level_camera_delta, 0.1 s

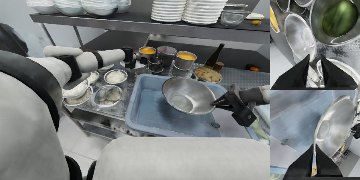R 335 322 232, -42 84 34, -64 -54 55, 6. L -21 383 621, 6 83 56, -7 56 -83, 32. Base. Camera 506, 1 72 70, 100 -1 0

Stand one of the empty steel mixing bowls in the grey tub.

R496533493499500501494 L500500500500500500501 B500500500
